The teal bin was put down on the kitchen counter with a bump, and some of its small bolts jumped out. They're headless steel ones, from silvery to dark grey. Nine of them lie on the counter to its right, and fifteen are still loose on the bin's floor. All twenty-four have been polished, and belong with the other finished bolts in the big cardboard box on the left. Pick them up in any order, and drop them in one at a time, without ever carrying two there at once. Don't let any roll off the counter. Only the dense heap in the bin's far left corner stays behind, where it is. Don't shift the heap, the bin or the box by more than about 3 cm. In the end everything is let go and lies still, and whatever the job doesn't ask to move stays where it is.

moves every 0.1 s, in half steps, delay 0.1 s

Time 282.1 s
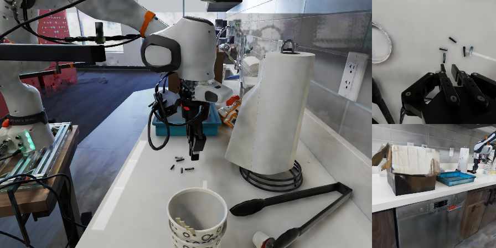C523 R508579389499600501480499598021e405469430

R506504497
hold
hold
R501498504
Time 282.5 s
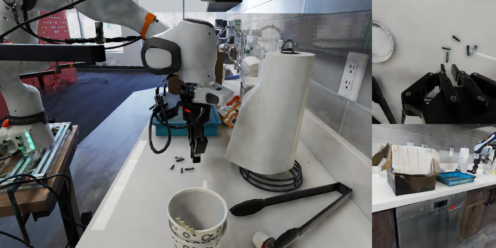C523 R509580388500600500480500598021e405470429

R501498504
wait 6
R486518501
R474536501498498502500
R474546501
R478548502
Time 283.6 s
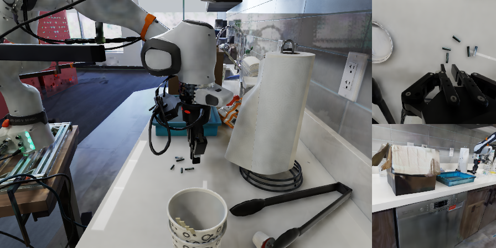C523 R508582388500600500480500598021e405470429

R484540503
R490530502
R492520501
R492512501
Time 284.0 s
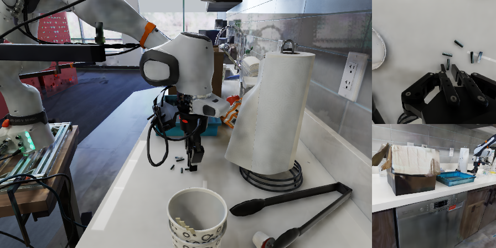C523 R507587388499600500479500598021e406472428

R492508501
R492506501
R492504501
R492504501
R492502501500500498480
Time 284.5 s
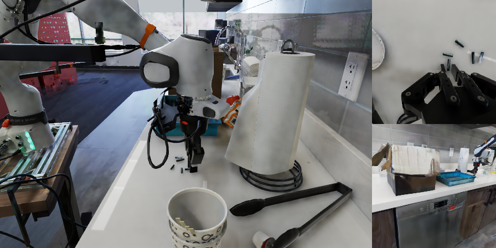C523 R507588388499600500479500598021e406472428

R490502502500500500480
R488502502500500500483
R490502502500500500493
R491482504
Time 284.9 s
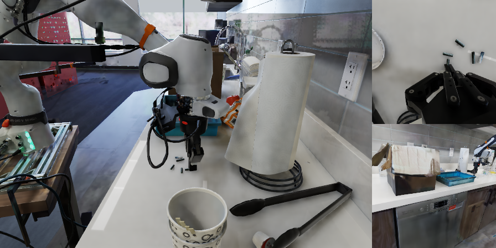C523 R507588388500600500479500598005e406471428

R489464508
R491438538
R493412569
R493392605
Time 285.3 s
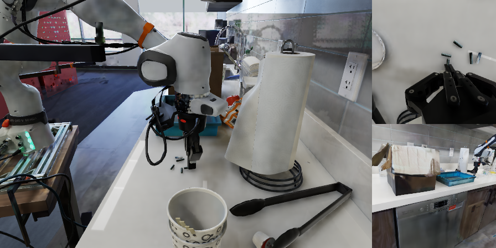C523 R506586389501600499478501598005e404469430

R491384634504502501496
R488408608
R483414613504504501496
R481416615506504501496
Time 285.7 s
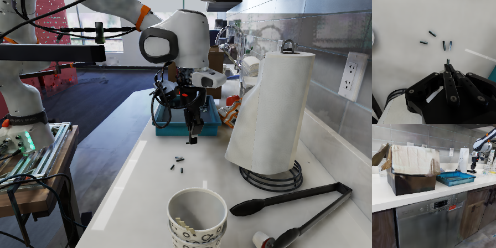C523 R507573404503600499476501597005e399461436

R482412632508504499496
R485402645508502499496
R484396652507502497496
R484392652507502497496
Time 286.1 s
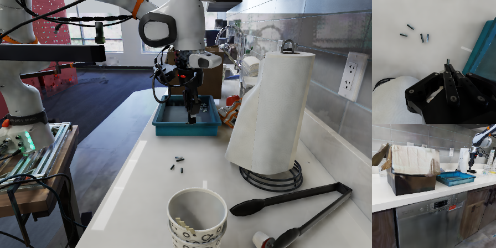C523 R507564422505600502475500597005e394455443

R481392650509502496496
R481394646509500496496
R482396644509500494496
R484398643509500494496
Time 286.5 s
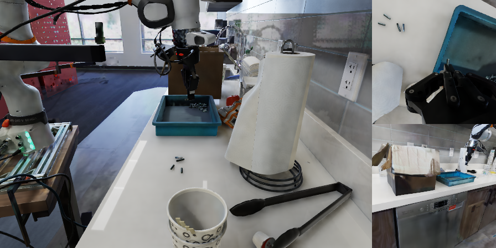C523 R506550443509599505473498596005e387449450

R485398645511500494496
R485398647511500494496
R487396647511500494496
R487396647511498494496
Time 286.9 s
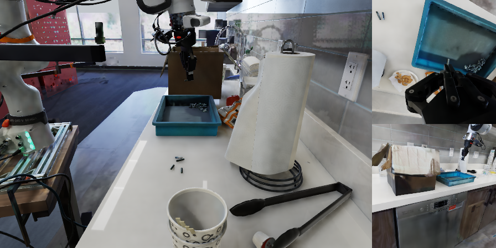C523 R506538464514599508470496595005e380446456

R487396647511498494496
R489394647513498493496
R491392648513498493496
R493390648513498493496
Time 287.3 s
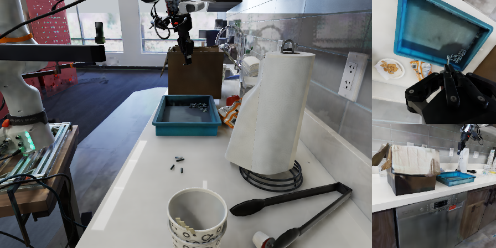C523 R505527484519597512467495594005e375443461

R495390649513498493496
R495388649513498493496
R497402637511498496496
R496414621511498496496
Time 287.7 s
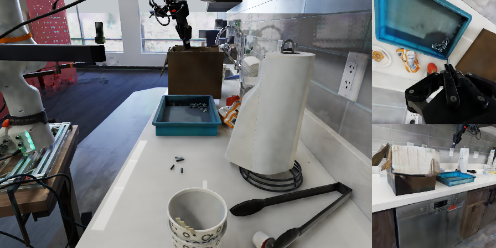C523 R504514505525595516464493593005e372443464

R500426606510498498496
R500440600508500499496
R503448601508500499496
R507456602507500497496
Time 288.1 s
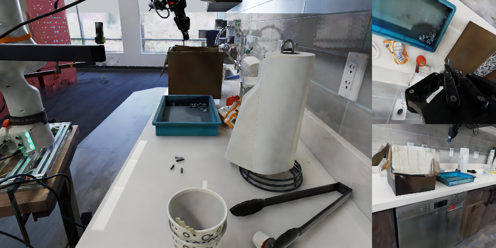C523 R503507520528594520462492592005e371443466

R510464608507498497496
R517470611509500496496
R519474612509500496496
R521478614509500494496
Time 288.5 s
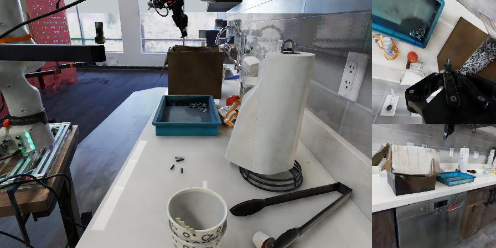C523 R501504534530593522460491591005e372443468

R521478614509500494496
R521478614509500496496
R521476614509500496496
R521476614509500496496
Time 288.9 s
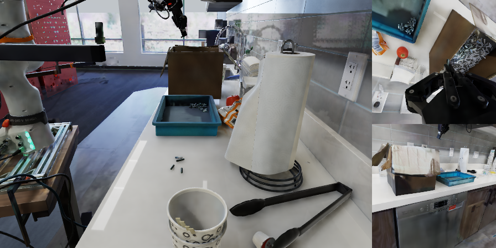C523 R500505548533592524458492591005e377445470

R523476612509502496496
R523476614509502496496
R523478610510502498496
R523478600510502498496
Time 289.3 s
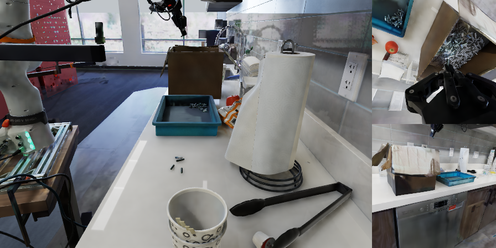C523 R500504563535590525457492590005e382448473

R524478585508502500496
R525480571508504500496
R525480558506504501496
R523480547506506501496
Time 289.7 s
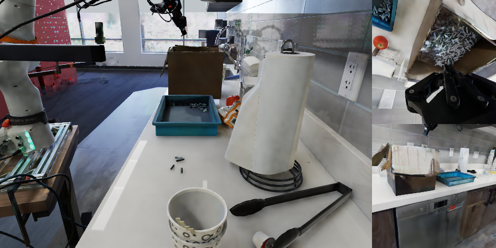C523 R500504574536589528455491589005e387451476

R520480539504506501496
R518482533505506503496
R518482531505506503496
R517484527503506504496
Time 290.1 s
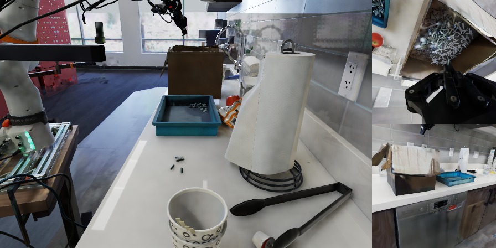C523 R501504579537588529455490589005e389453478

R517484525503506504496
R516484521503506504496
R515484515501506504496
R514486508501506504496
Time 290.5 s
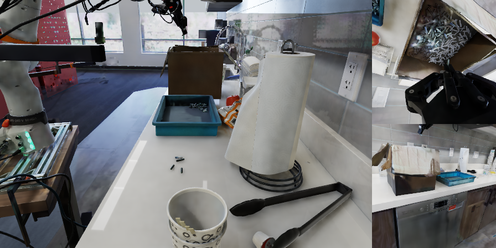C523 R501503582537588530454489588005e391454479

R515486503501506504496
R513486502501506504496
R514486501501506504496
R513484502501506504496
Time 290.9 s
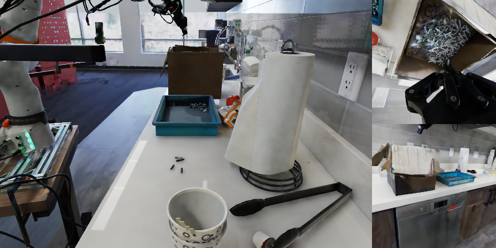C523 R501504583537588530455489589005e391454480

R513482504
R511480504
R507484503
R504490499
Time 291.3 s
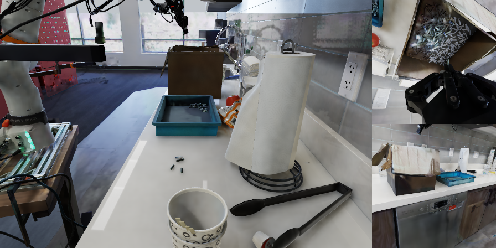C523 R503503583536589529457488590005e393456481

R500496498
hold
hold
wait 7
R498496498500500498516
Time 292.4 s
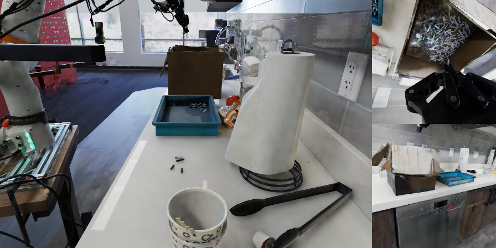C523 R503502583536589529457488590005e393456481

R498488498500500498516
R498488498500500498514
R498488498500500498505
R500488498
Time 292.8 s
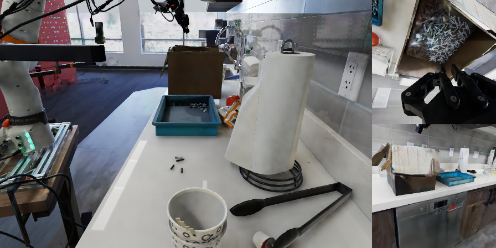C523 R503502583536589529457488590021e393456481

R500488498
R500488498
R500492498
R500496498
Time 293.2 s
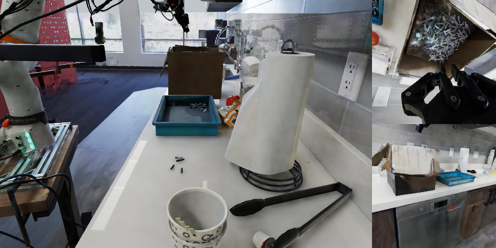C523 R503500583537588529457488590021e393456481

hold
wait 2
R503504493e502502500
R513512481496498501500e505502495
R525522461494496499500e508502490
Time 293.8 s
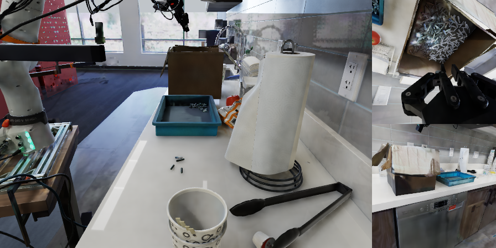C523 R503500583537588529457489590021e393456481

R543536435490492500500e511504484
R558550408486488499500e516504477
R570566383482484499500e519504470
R576580362480482502500e522506463
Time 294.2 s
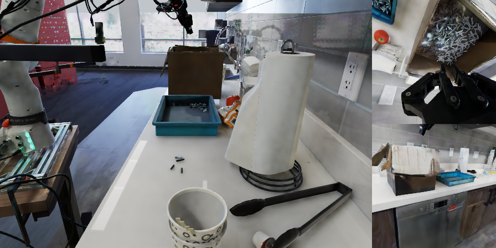C523 R509504573537590524455495589021e394456479

R576590343480478502500e523506459
R575598325478476504500e524506453
R570604310479474506500e521506449
R563608295479472508500e520506445
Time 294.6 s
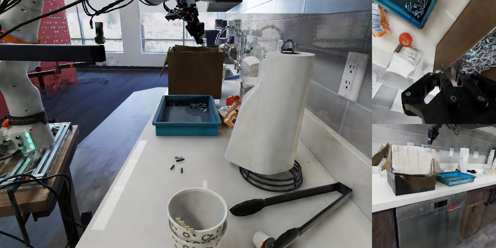C523 R521516547535593514448507585021e397456473

R553610283481470510500e518506442
R543612272481468510500e515506438
R529614265484468511500e512506435
R516614261486466511500e510506433
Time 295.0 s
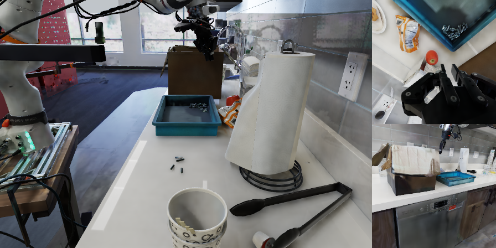C523 R530531510528596504438515577021e399457464

R500614260488466512500e506506432
R484612263492466514500e504506432
R469610268494466513500e500504433
R456606276496466513500e496504434
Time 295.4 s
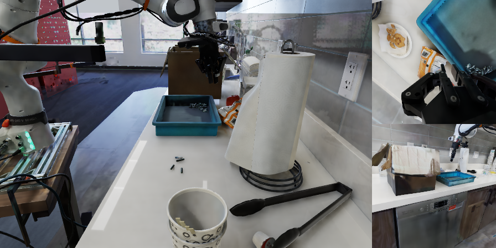C523 R529547469518598497426515565021e400458454

R444602289498468513500e492504436
R433598303502468510500e491504439
R426592321504470509500e487504441
R422586336505472507500e486504446
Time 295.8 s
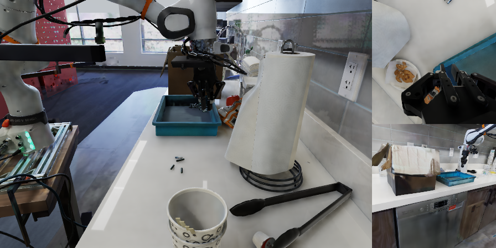C523 R519562433508600495416510554021e400459445

R422578354507474507500e485504450
R423570374507476505500e485504454
R431562395509478502500e486504460
R439554416508480500500e487504464
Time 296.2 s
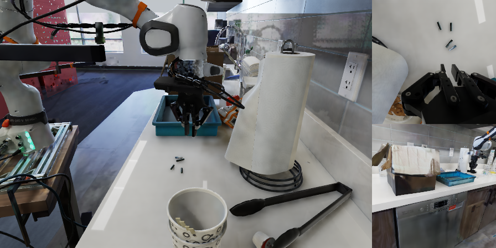C523 R504572407501600496410502544021e397459437

R452546438508484499500e491504471
R468538457507486497500e492504477
R486530478507490495500e495504485
R501522496507492493500e498504490
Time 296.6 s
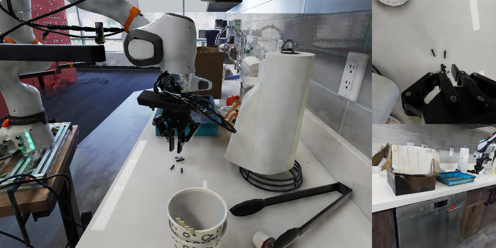C523 R494577394497600497408498538021e395459433

R512516508506494491500
R516514511504496491500
R516512511504496491500
R516512511504498491500
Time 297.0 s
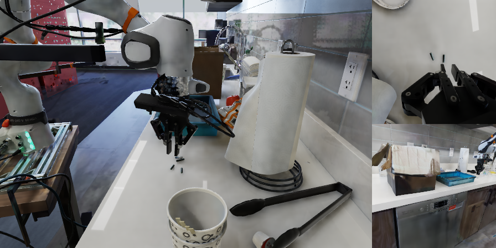C523 R493578393496600498407497537021e395459433

R516512511504498491500
R514512510505498493500
R510508508
R507504505
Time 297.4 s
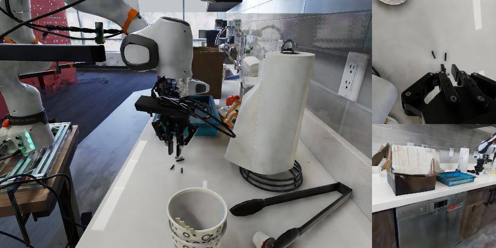C523 R494579394499600499407500536021e395459432

R505502503
hold
hold
hold
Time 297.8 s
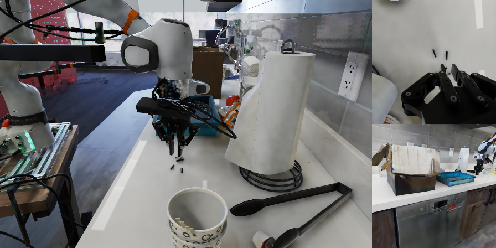C523 R495580395500600500407500536021e395460432

hold
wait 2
R494518489
R488536478500496500500
R488546478
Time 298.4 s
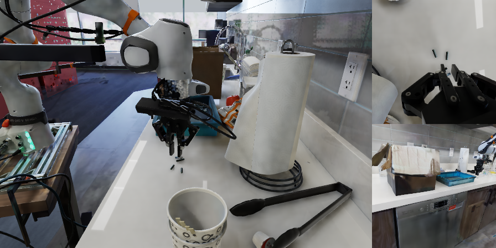C523 R495580394500600500407500536021e395460432

R488548482
R492538489
R497528494
R497516496
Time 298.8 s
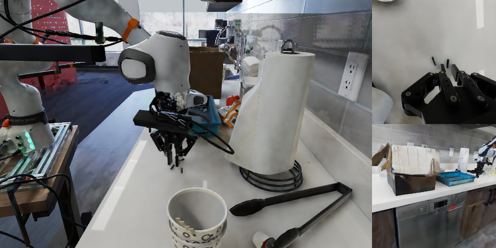C523 R493587392501600502406500535021e397462429

R497508496
R497504494
R497504494
R497504494
R495504495
R495502495496500503480
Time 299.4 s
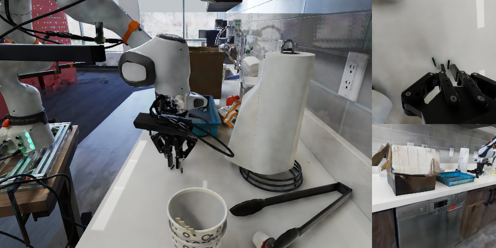C523 R494588392501600502406500535021e397463429

R495502497496500503480
R495502497496500503483
R496496501498500502493
R497478505
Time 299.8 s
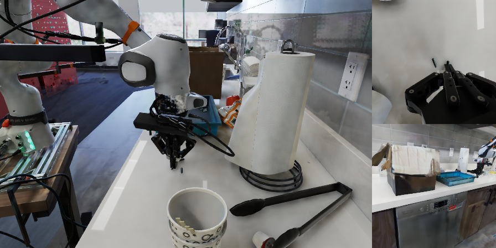C523 R493588392501600501406500534005e397463429

R498458509
R497432537
R498406567
R496390607500502502496
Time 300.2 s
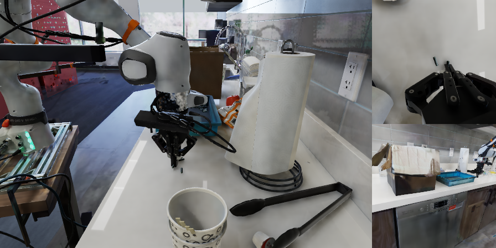C523 R494586393501600500406501533005e396461430

R491382634502504502496
R482410609504506501496
R476414612504506501496
R475418615506506501496
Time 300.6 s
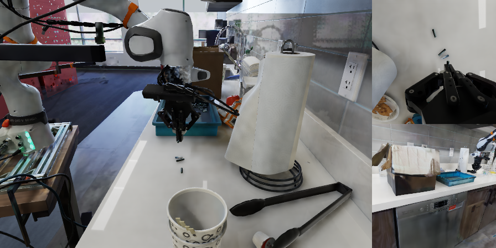C523 R497573408503600499405503532005e392455438

R478412630508506500496
R481402646508506499496
R481396650508506499496
R479396650508506499496
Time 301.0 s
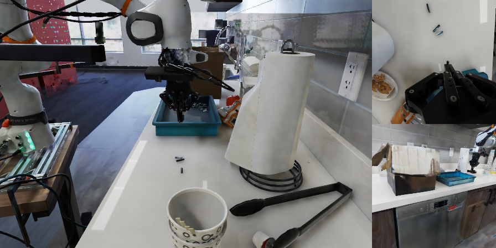C523 R498563425506600502405505532005e387450444

R477398647509506496496
R478400644509506496496
R478402643509506496496
R478402643509506496496
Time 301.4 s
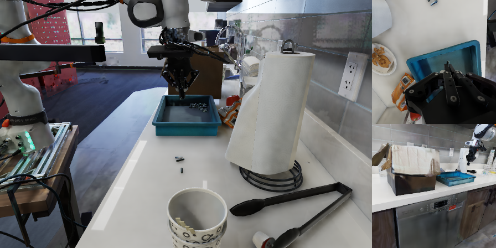C523 R499550446510599505406508532005e380446452

R478402644509506496496
R480402644511504496496
R480402644511504496496
R484402643511504496496
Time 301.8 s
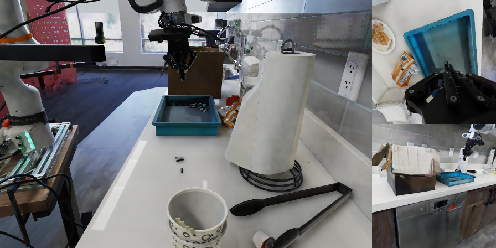C523 R500538466515599509406511533005e374443458

R486400643511504496496
R490398644511504496496
R490398644513504495496
R492398644513504495496
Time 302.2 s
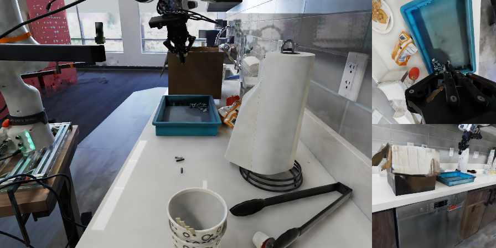C523 R500526487520597513407515533005e369442463

R492398644513504495496
R492400644511504496496
R490410630512502498496
R491422616510502500496
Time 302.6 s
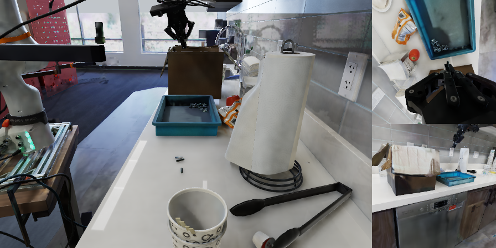C523 R501513507526595517408519535005e368442465

R492434599508502500496
R497446594508502500496
R500458598506502501496
R504466597506502501496
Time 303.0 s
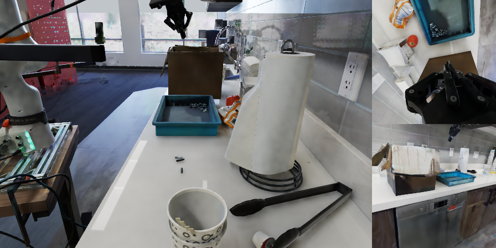C523 R500505522529593521409521535005e368442467

R507474602506502501496
R510478606508502500496
R512482606508502499496
R514484607510502498496
